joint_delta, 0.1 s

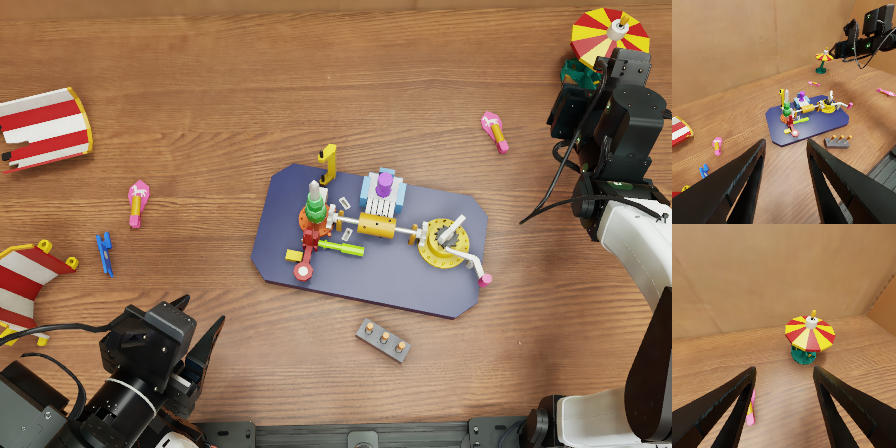R joints -9 93 51 19 3 2, 476 -330 187, 90 -18 -39, -20 -98 0, 59. L joints 52 28 52 -96 65 73, 141 182 278, 79 -45 -41, -51 -86 -4, 43. Camera 30 36 886, 33 -1 -94, -2 -100 0

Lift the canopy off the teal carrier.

R501596581533594542501 L506500504489502498501
